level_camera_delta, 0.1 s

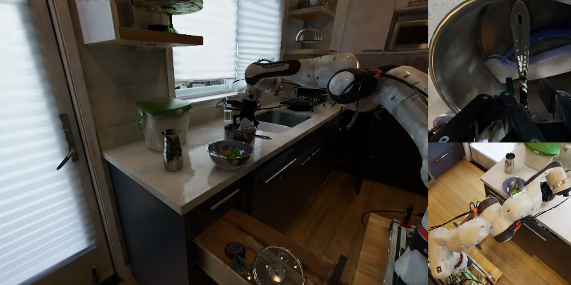R 136 345 983, -27 90 -34, 96 28 0, 36. Camera 417, 0 36 93, 100 0 0

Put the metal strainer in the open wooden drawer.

R497499500501500500464
